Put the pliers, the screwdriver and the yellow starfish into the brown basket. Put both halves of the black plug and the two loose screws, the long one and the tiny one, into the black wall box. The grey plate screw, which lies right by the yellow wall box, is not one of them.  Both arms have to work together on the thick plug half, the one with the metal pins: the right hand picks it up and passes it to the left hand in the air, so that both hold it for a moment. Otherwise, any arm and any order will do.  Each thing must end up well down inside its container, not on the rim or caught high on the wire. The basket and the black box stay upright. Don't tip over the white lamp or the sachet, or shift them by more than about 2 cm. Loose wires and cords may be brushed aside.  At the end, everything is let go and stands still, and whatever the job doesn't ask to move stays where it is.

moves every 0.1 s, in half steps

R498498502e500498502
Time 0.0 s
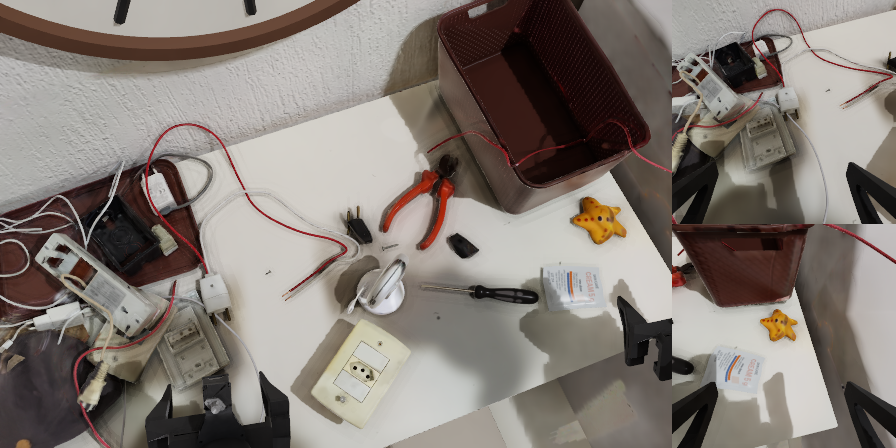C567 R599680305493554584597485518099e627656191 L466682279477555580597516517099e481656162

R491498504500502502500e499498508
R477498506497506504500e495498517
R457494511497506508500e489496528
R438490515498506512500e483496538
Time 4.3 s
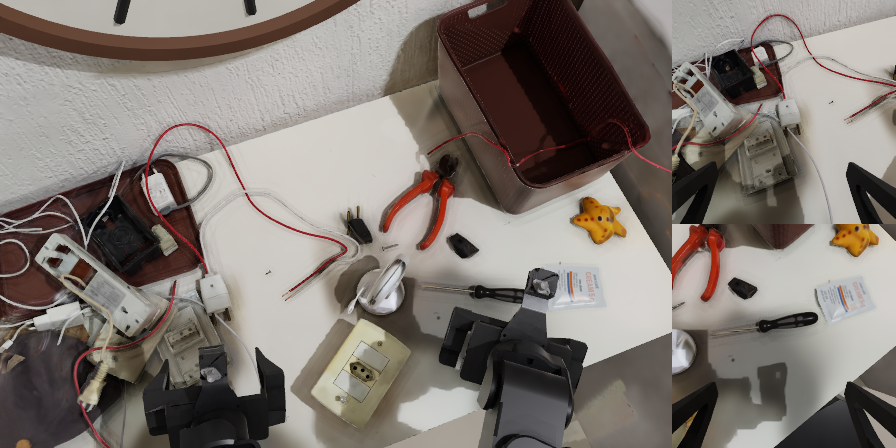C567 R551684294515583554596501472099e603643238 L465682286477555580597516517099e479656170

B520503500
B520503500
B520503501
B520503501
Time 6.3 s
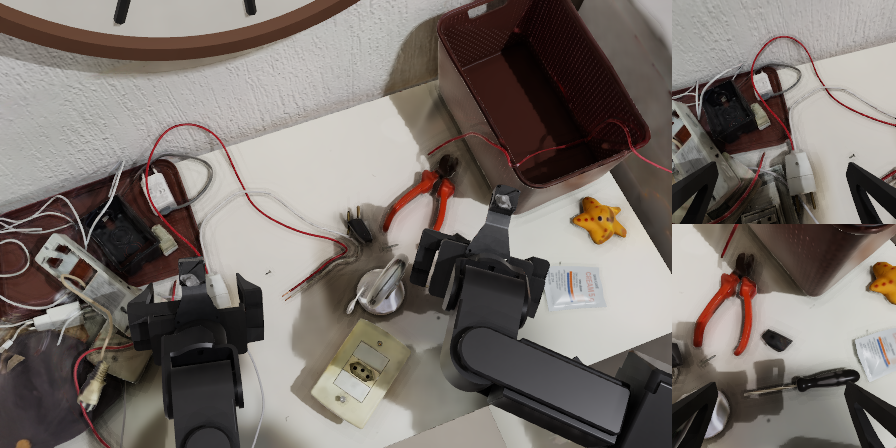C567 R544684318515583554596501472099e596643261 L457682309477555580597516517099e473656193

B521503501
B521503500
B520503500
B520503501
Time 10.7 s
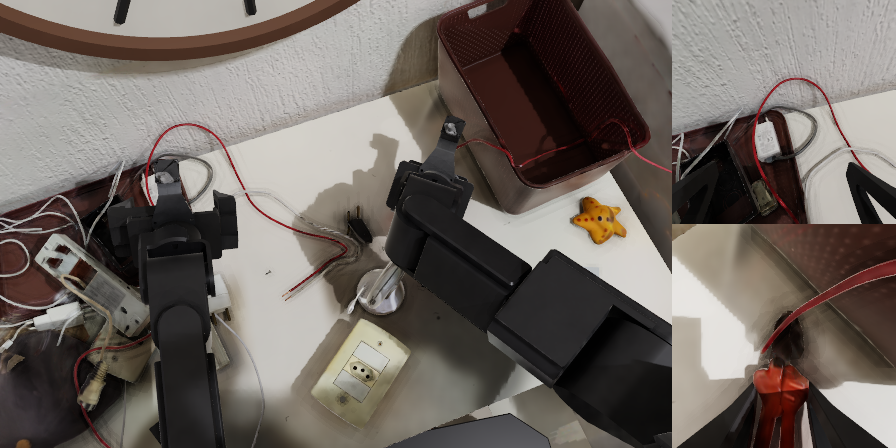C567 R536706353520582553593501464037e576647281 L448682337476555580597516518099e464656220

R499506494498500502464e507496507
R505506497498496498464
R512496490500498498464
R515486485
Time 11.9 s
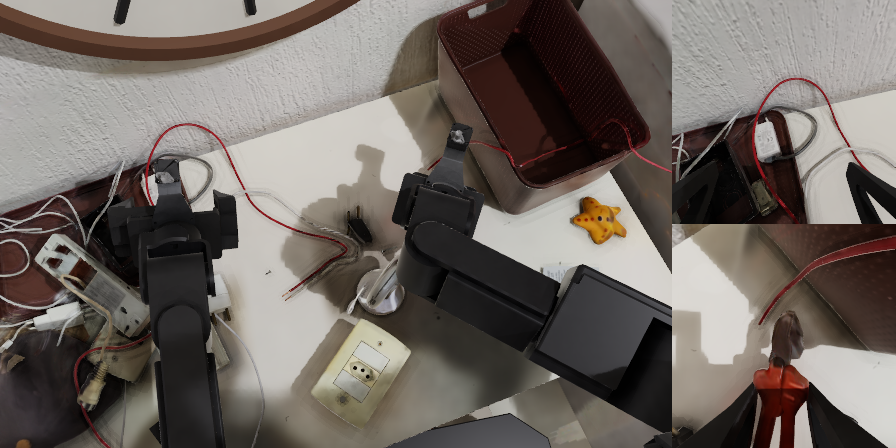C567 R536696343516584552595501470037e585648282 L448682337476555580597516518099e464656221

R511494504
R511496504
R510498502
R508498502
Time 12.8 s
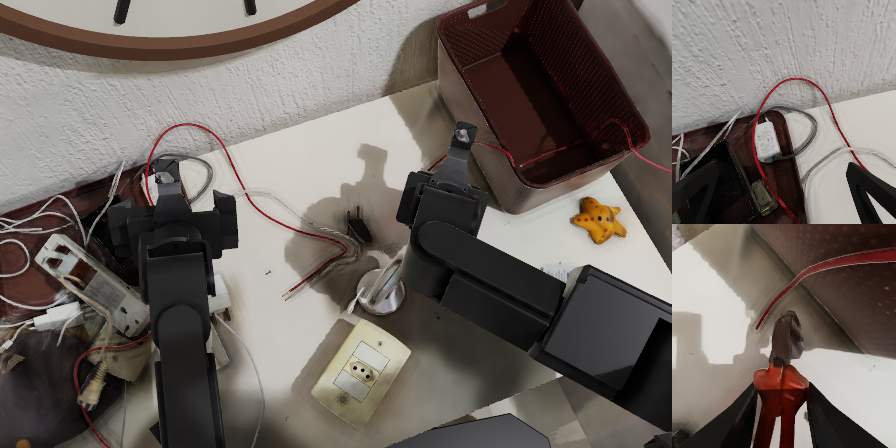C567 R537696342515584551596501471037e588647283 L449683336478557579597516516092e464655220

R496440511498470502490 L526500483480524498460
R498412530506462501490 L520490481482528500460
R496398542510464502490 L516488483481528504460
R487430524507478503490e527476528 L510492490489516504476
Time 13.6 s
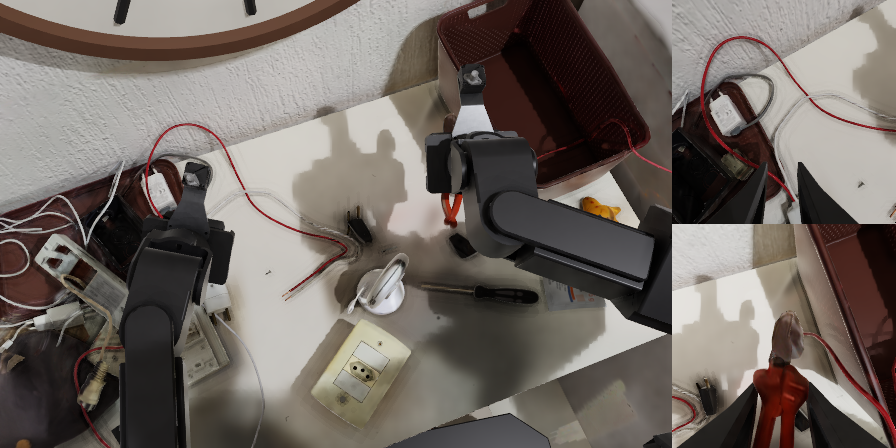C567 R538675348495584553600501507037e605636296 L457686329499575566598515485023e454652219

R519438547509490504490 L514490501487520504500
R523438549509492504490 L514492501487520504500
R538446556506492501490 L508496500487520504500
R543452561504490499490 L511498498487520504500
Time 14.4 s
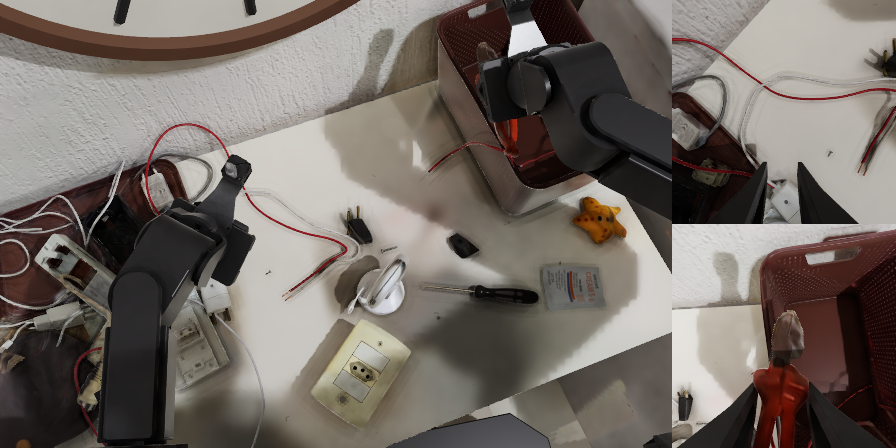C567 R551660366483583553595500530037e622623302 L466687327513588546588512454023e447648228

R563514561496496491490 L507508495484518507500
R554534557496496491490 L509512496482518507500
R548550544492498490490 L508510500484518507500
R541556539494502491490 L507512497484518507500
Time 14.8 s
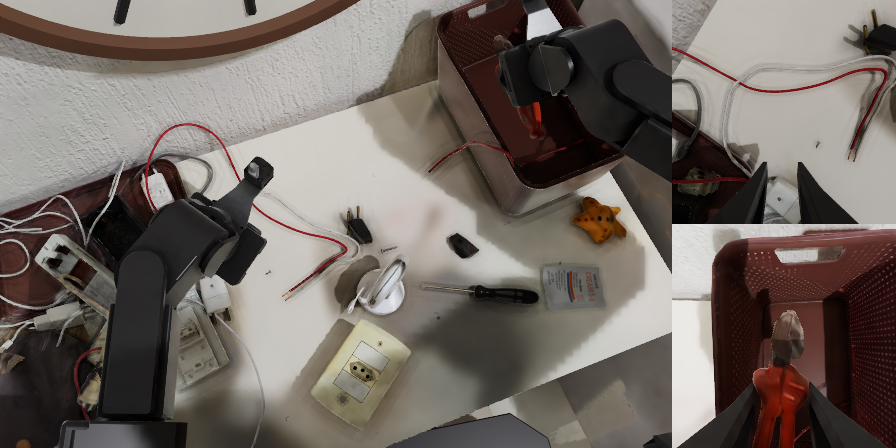C567 R558667373484586549593497536037e625620303 L469689325514592536581510443023e445646232

R536562534495504493490 L509514494482516509500
R525568527495504493490 L507518493482516509500
R517574520493502495490 L515518497484516507500
R504578513493502495490 L517522497484516509500
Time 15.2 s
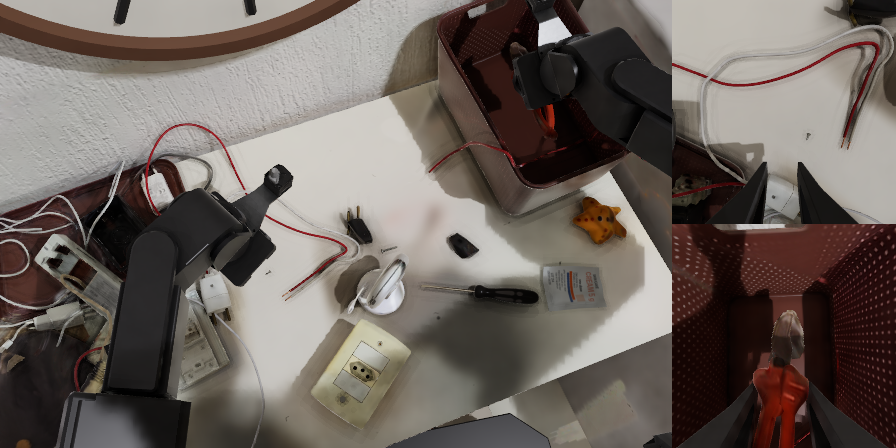C567 R567680380490587549594492534037e624620303 L472693323511597521572507431023e444644238

R493574507493502497490 L521522496484514507500
R487552502492500498490 L518516500489508504500e494486529
R493544503494502499490 L524514503491508502500e494486529
R495542503 L515516499491510506500
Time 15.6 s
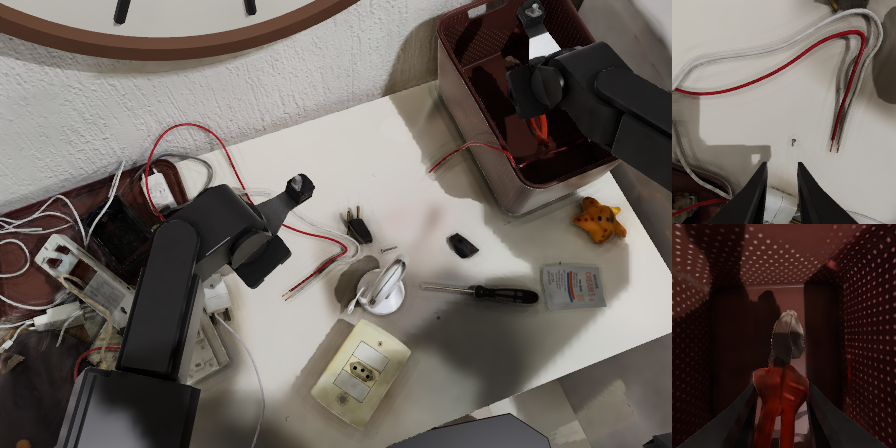C567 R568689382492588547593490534037e620622304 L475697322508599513567504426023e444643243

R492542500494502499490 L508516500491506504500
R484536499 L506514499493504505500
R482530499496500499490 L510512502493504503500
R484524499 L517508505496506501500e498490522
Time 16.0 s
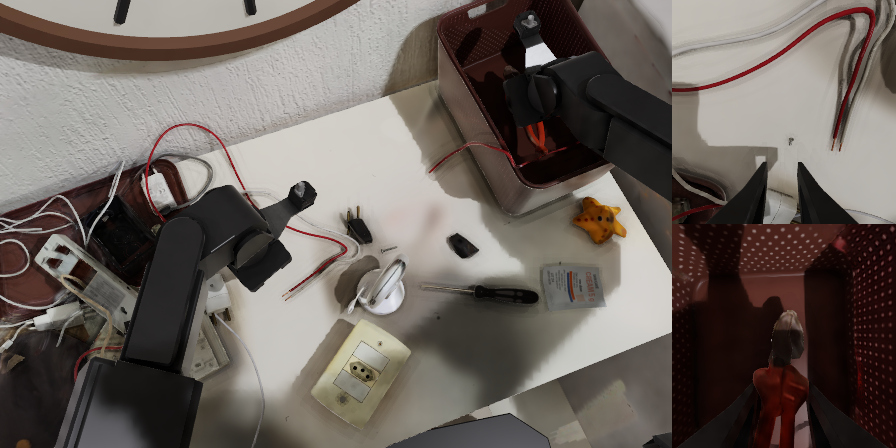C567 R569695382493589546593489534037e617623304 L475700320506600507565502424023e444642245

R486520499 L517506505496504501500e495488524
R485518501 L510504502495504503500
R484520501496498499490 L504506503
R480518500 L504506503496502501500
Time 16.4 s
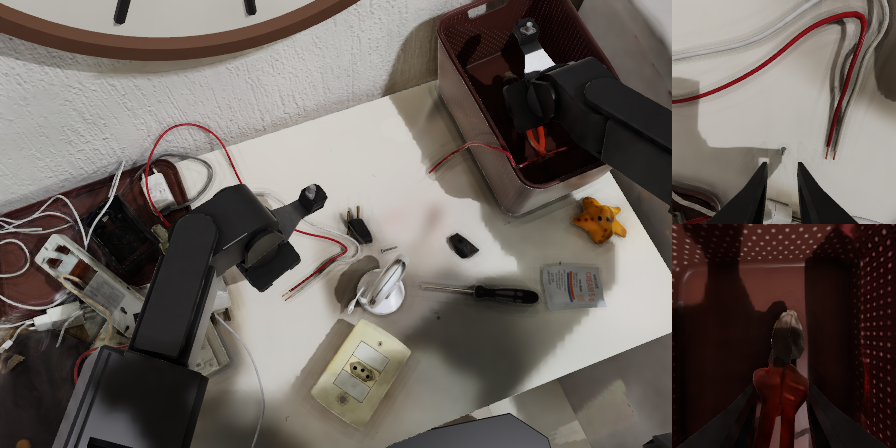C567 R570698382494589545593489535037e615623305 L477702320505600505564501423023e444641248

R479508502 L501502504
R479498504 L503498507e495490513
R481496504 L507496505
R479496504 L501496504
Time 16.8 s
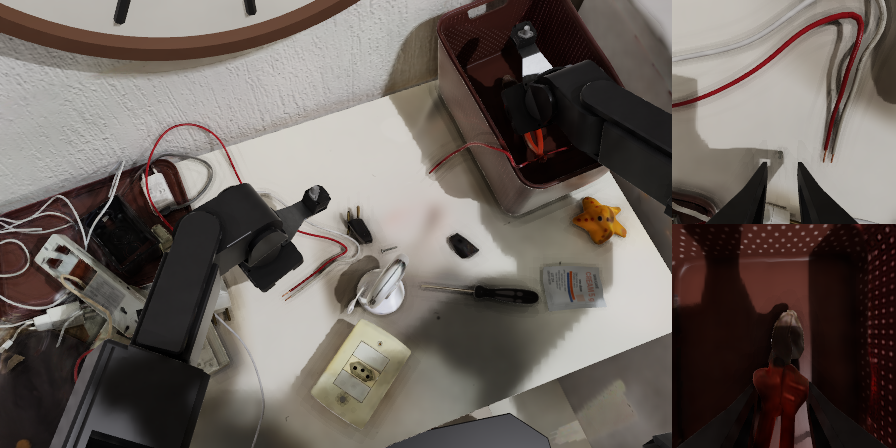C567 R570699382494589544593489535037e614624305 L478702320505600503563500422023e444640249

R479496504 L501496506
R481496504 L499496506
R489496504 L499498504
L500500500
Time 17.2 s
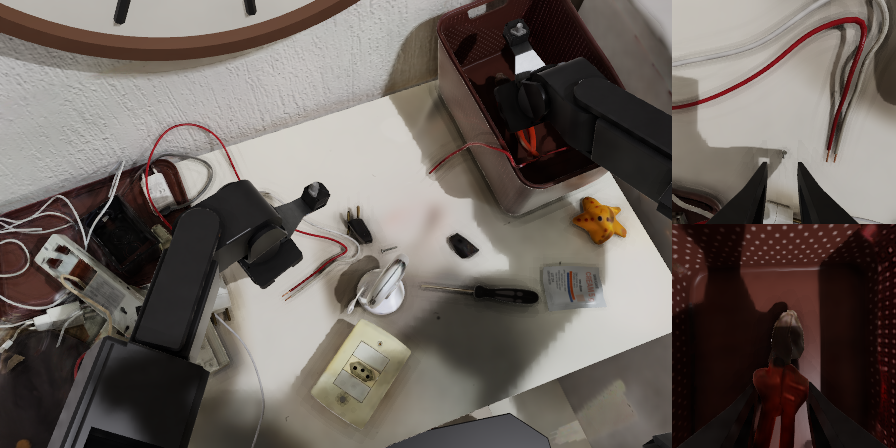C567 R567699383493589545593490535037e613624305 L478702321504600504563500422023e444640249

hold
hold
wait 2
R500498500500500500518 L500510498499512504500
R500498500500500500518 L498522498497524507500
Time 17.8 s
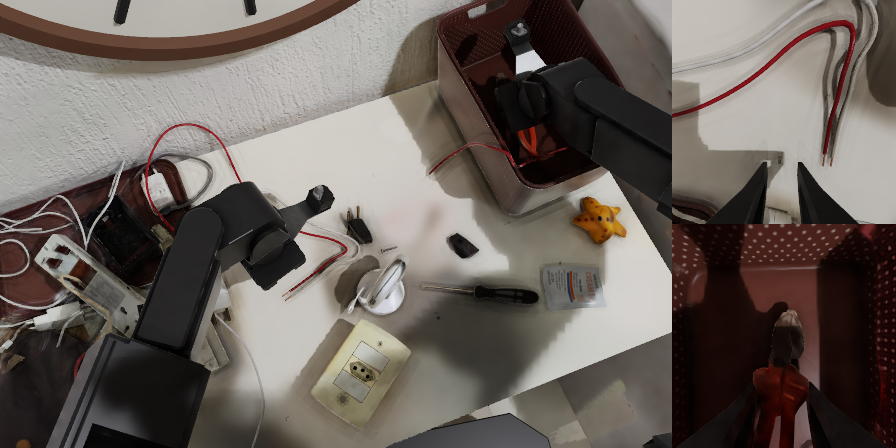C567 R567699383493589544593490535037e613624305 L479702320506600503561499420023e444640250

R500498500500500500516 L492524498496526509500
L490520500497524507500
R498484491500500502500 L492512498497514507500
R494464489 L492508498497504506500
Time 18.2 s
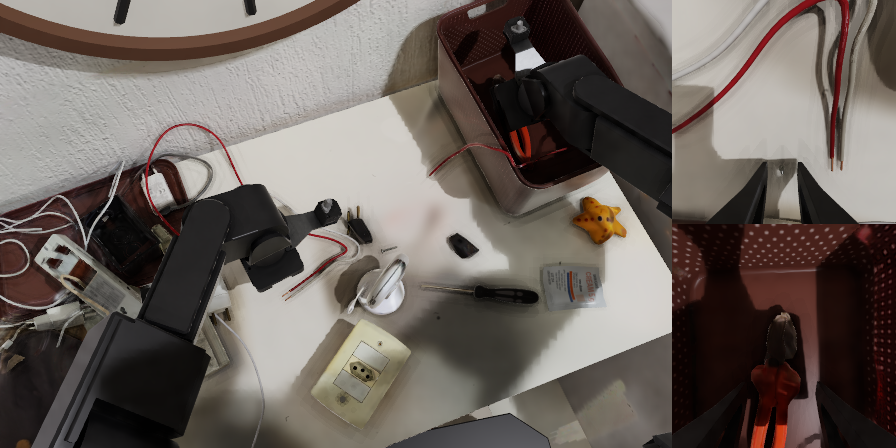C567 R565697382493590544593490535053e613623306 L478706320502600500547499412023e443637255

R486438487505498505500 L494508499
R502426488507500505500 L494508499
R516448491 L496504499e493492505
R511452488504500503500 L498502502e493492505
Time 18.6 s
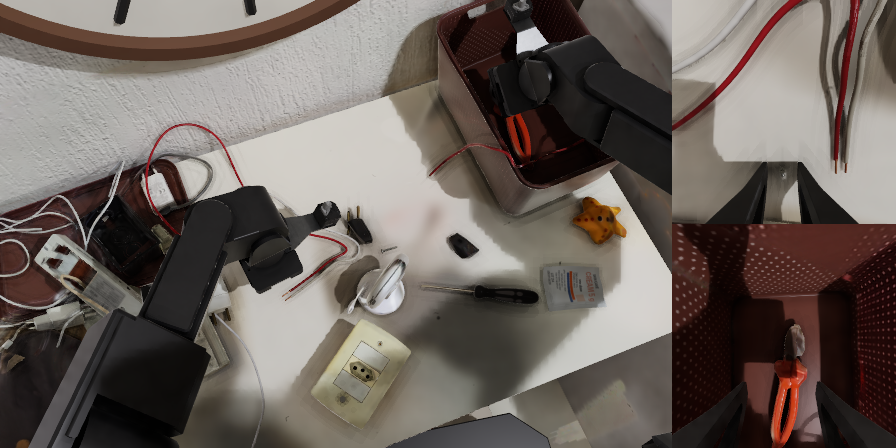C567 R562685381490588546593493535053e618622305 L478707320501600500547500412023e443637256

R503450482502500502500 L498502500
R503440486506498503500 L494504497
R514462492 L494502497
R515468497504502501500 L494502497
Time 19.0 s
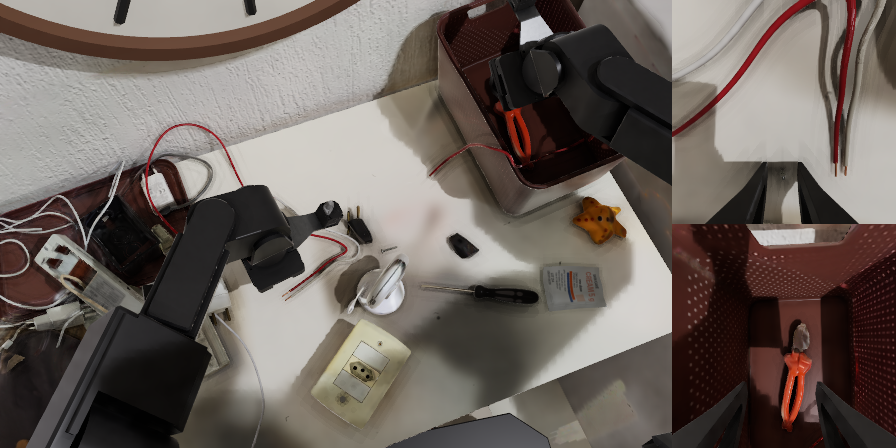C567 R560676378487587547593495536053e622620304 L479707321501600500546500411023e443636256

R515468497 L494504497
R513466496504500501500 L494504497
R516470499 L494502497
R520474502 L497502495
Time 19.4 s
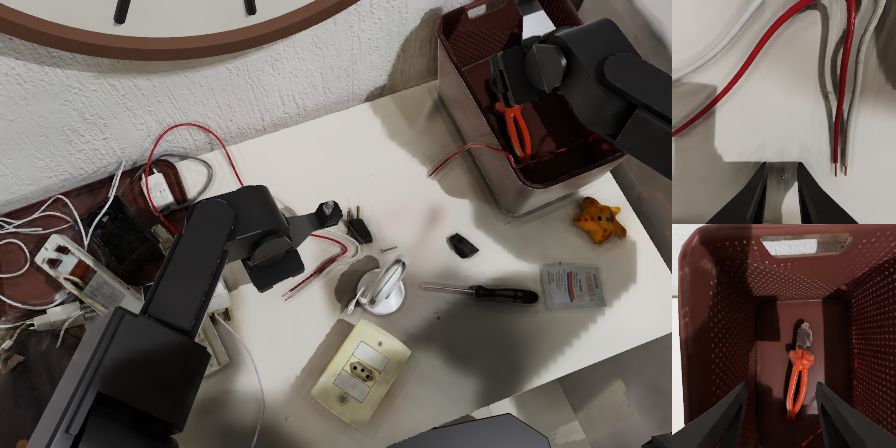C567 R559672376485587547593496536053e623620304 L479707321501600500546500411023e443636256

R520476504 L495502497
R517474505506502499500 L496502497
R517472505506502499500 L497502495
R520476504 L497502495
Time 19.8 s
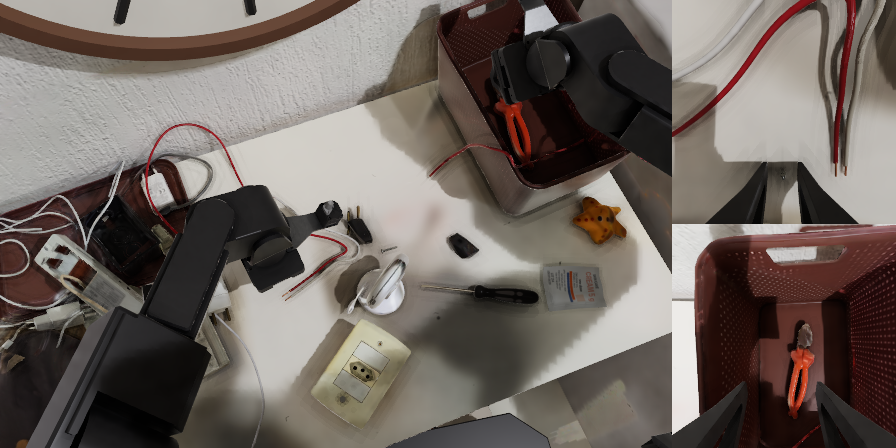C567 R558669376484587547593497536053e624619304 L479707321501600500546500411023e443636256

R520480504 L496502497e491492502
R521484506 L496502497e491492502
R521488506 L495502497
R523490507 L495502497
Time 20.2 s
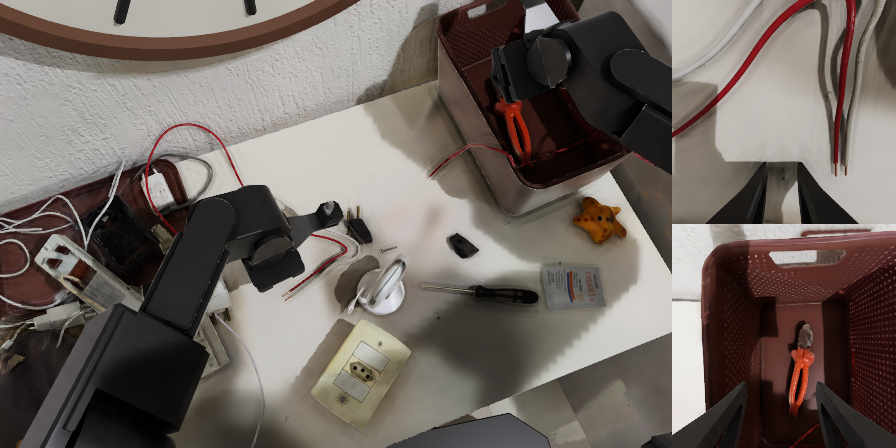C567 R558668376484587547593497536053e624619304 L478707321500600500546500411023e443635257

R523490509 L495502497
R523490509 L495502495
R517494505 L495502495
R508496502 L495502497
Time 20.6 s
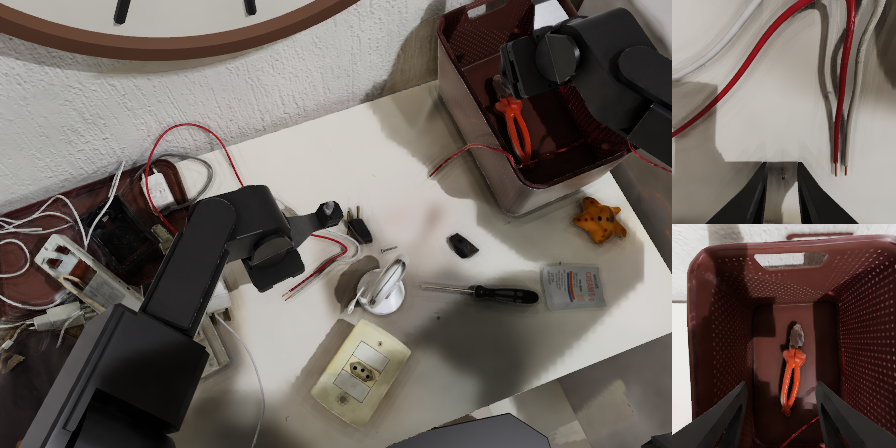C567 R561667377486586549593495535053e626618304 L478707321500600500546500411023e443635257

L494500499
L495502497
L495502495
L495502497
L495500497
L495502497
L495502497
L495502497
L493502495500498500477
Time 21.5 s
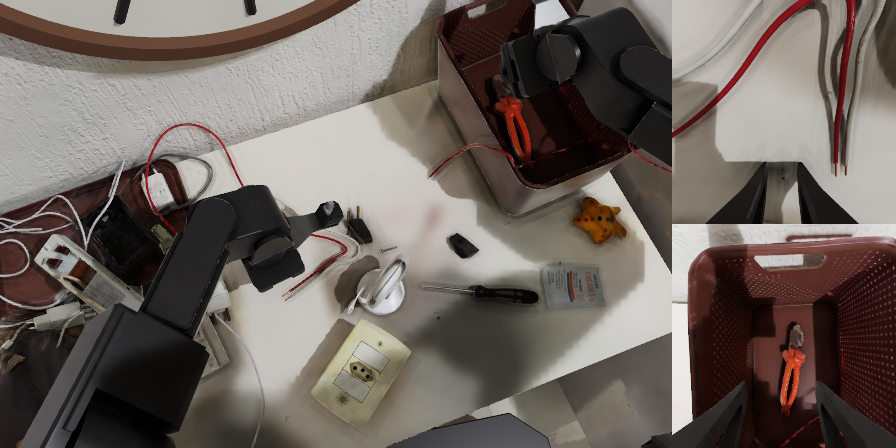C567 R561667377486586549593495535053e626618304 L478707321500600501546500411016e443635257

L491502494500498500477
L495500495500500500490
L501498496
L503488496503502496500
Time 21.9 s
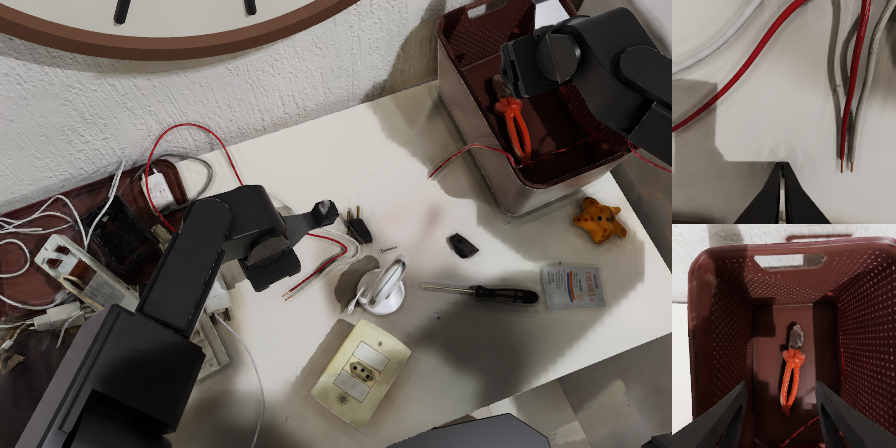C567 R561667377486586549593495535053e626618304 L477707321500600501547501412003e442635256

L503478496504502493500
L505466497507500487497
L512456500511500484497
L514442503512500480497
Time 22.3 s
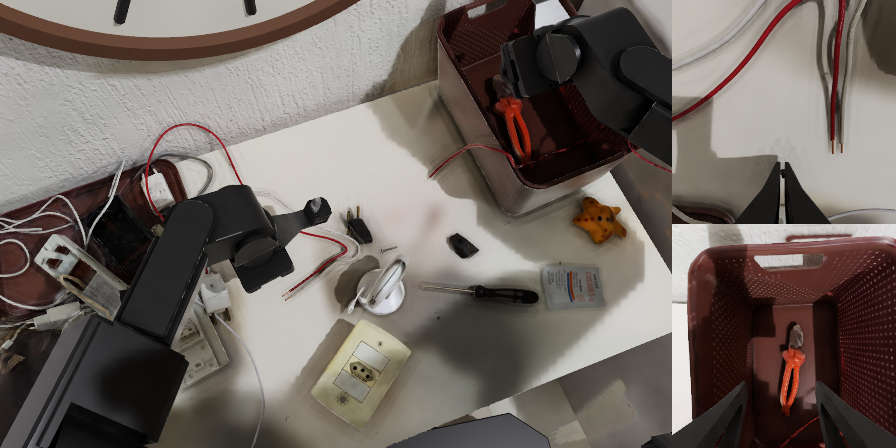C567 R561667377486586549593495535053e626618304 L477702320507600503547499412003e438634253

L511434504514500478497
L507454505511502486497
L510478500505502493497
L515492499
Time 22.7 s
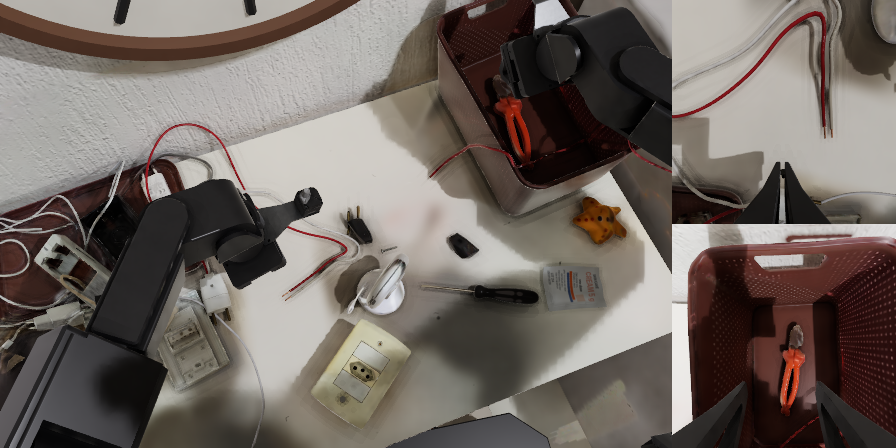C567 R561667377486586549593495535053e626618304 L476697320513599507547500412003e435633251

L515492499
L515492499
L514490501
L512492502
L510494502
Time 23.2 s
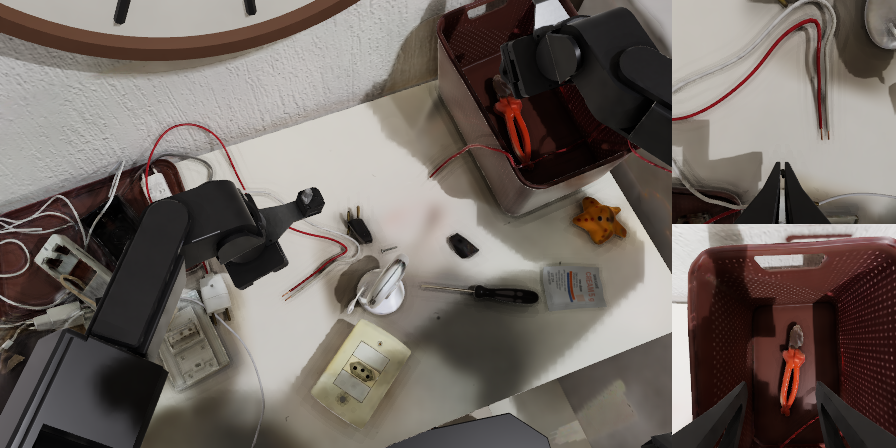C567 R561667377486586549593495535053e626618304 L477696320514599508546500411003e435633250

L508496502
L506498501
hold
hold
R501494484498492500487 L482484507503486495497
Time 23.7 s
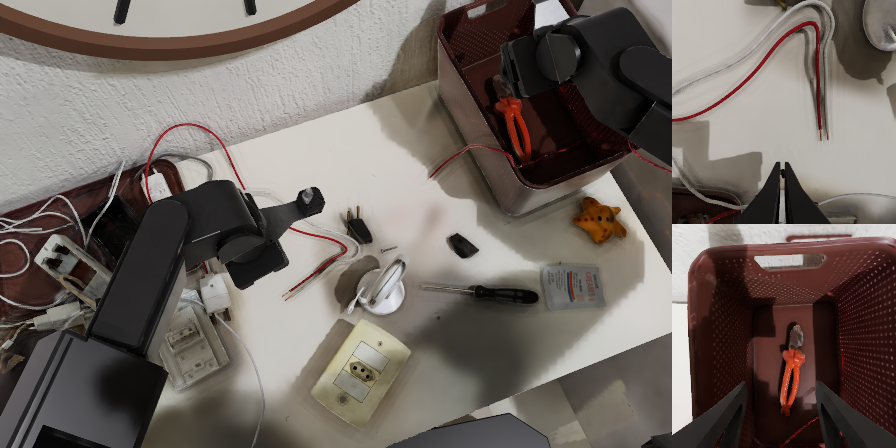C567 R561666376486586549593495536050e627618304 L477695320516598509548500412003e435633249

R501486465496484499487 L467470512506472489497
R503484452496478499493 L455464513508466489497
R499492443494476499500 L443468509505464493497
R494500436492476498500 L445472508505464495497
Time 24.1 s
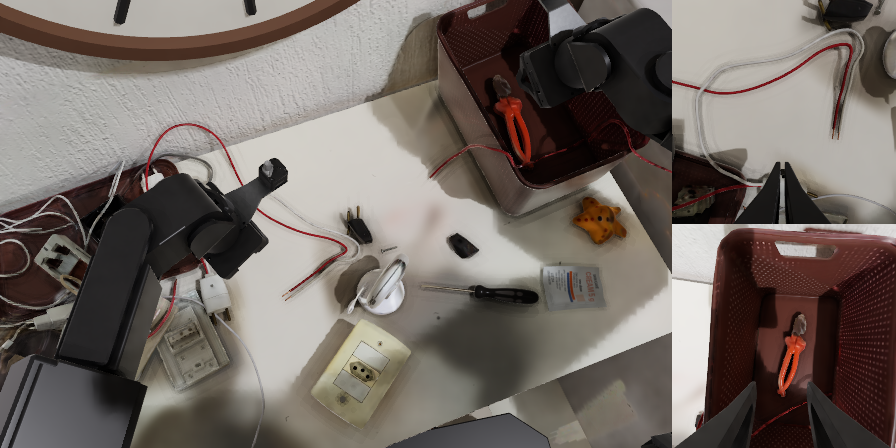C567 R563662370482587546589494546039e633616302 L472690323521596517566498425003e433634244

R490500435492474498500 L451472509507466495497
R493502433492474498500 L452476507507466497497
R497504432494476499500 L450480506504464499497e485492475
R496508430492476498500 L450482506502466500497e486492479
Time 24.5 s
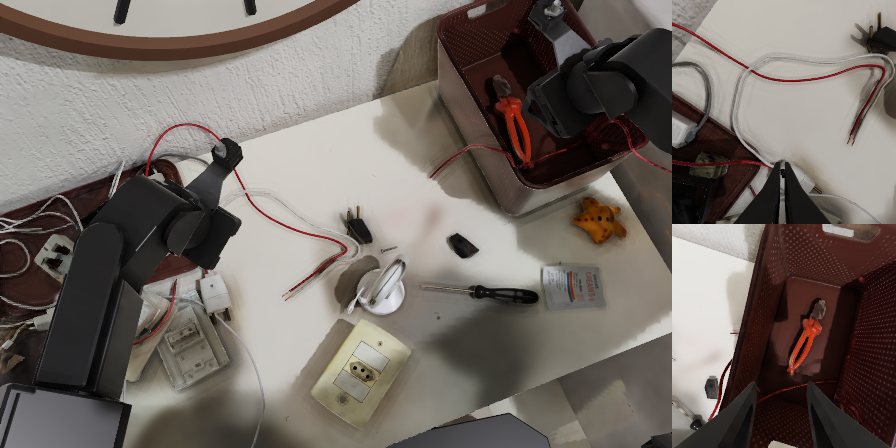C567 R562661358475589539578494562039e640613298 L462685326519594527585498448003e431635238

R492512425492476498500 L448484506502468502497
R490512427492476498500 L452486507504464501497
R490514425493474496500 L455490503502464502497
R493516423493476496500 L460492504499466504497
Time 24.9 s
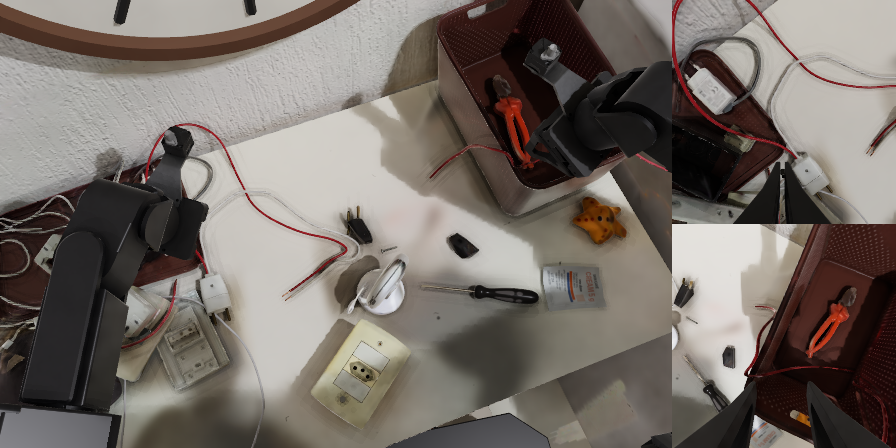C567 R561663345471590532567495574039e644612295 L452682327511594532596498473003e431635234

R493518421493476496500 L462492509501466504497
R493522423493474496500 L469494510502466502497e506504501
R492524427493476496500 L476500508498466500497e507504505
R495528432495478495500 L473502505498468502497
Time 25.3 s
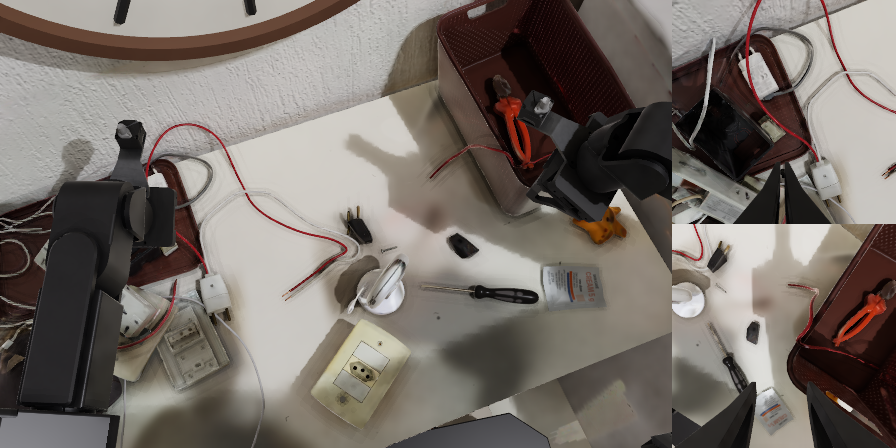C567 R561666332470592524554496584039e647611292 L442681328500594533600500500003e432636234

R495534434495476495500 L471502511498466502497
R496540438493476496500 L471504513498466500497
R497542444493476495500 L469506514498466500497
R500548449493478493500 L461510513496464501497
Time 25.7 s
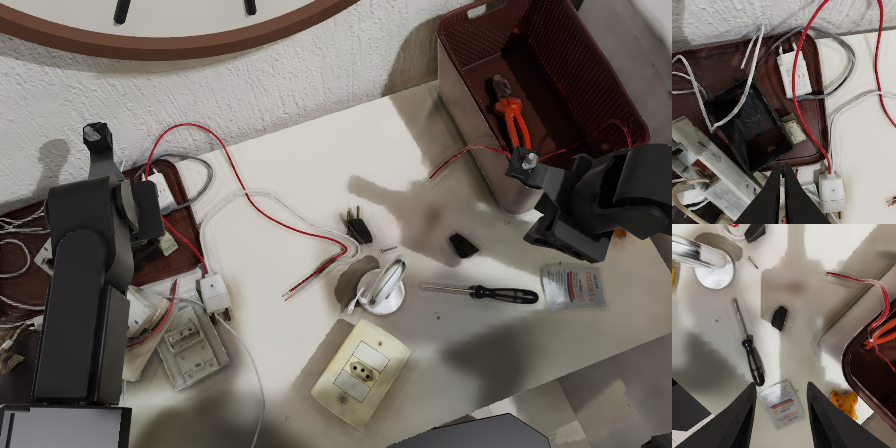C567 R559672322469593517538496592039e648612291 L436683328492595530597500525003e435638235

R499554453493478495500 L462510517496462501497e508494534
R498562459493478495500 L463518521496464499497e506492542
R502570468493480493500 L463528521494468499497
R499568473493484493500 L481550515493478496497
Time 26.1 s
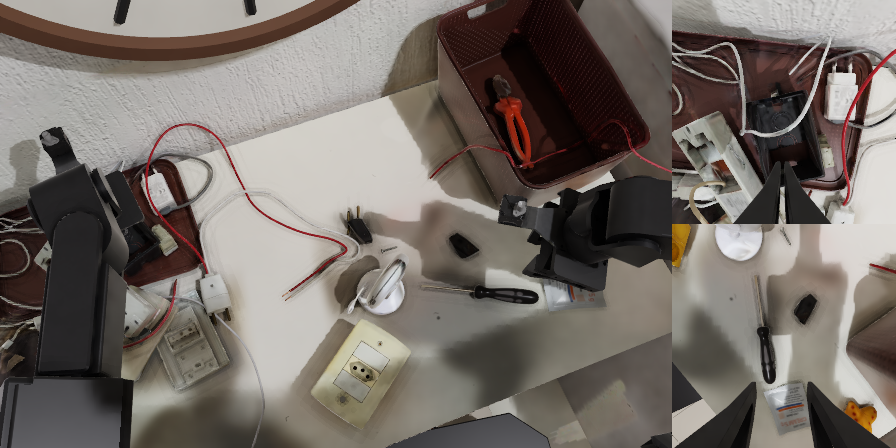C567 R561682315470595511523497597039e647613291 L427688329485596524587501549003e436638240

R496562479493486493500 L497556514493492496497
R484550478493488496500 L498548508493496496497
R481536484494492499500 L498532512496496497497
R484532489496492499500 L503520515
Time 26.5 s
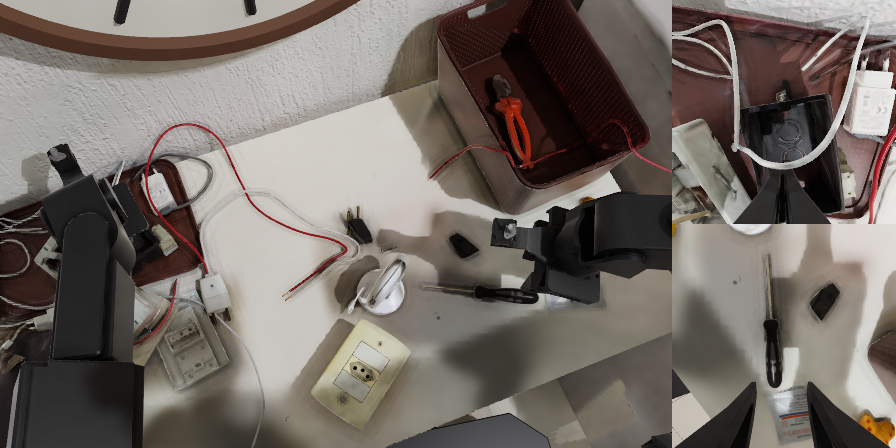C567 R561689313473596506517498599039e645615292 L425697329485597520585503552003e439639243

R486534489496490499500 L507514516
R486532489496492499500 L507512516498500498497
R485526491498494500500 L505508515
R484522491498494500500 L507506518
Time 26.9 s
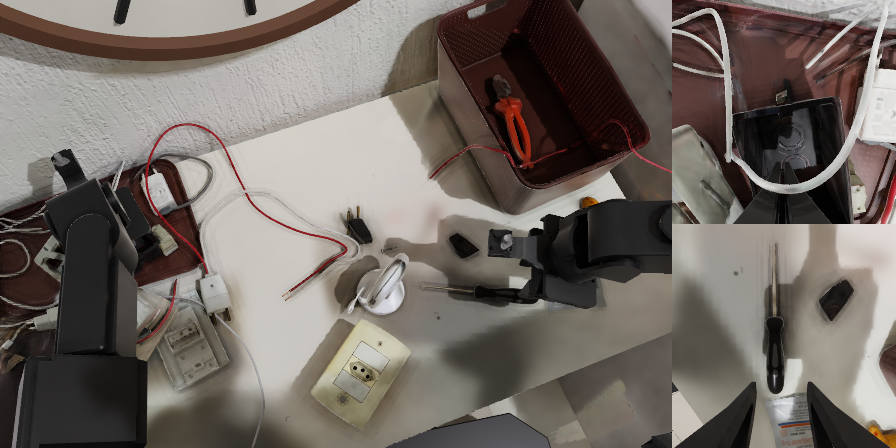C567 R561693312473596505513498599039e644616292 L425700329485597519585503552003e439639244

R484522491496494499500 L509506516
R482522490496494499500 L509508516499500496497
R483520493 L509506516
R483514493 L507498518
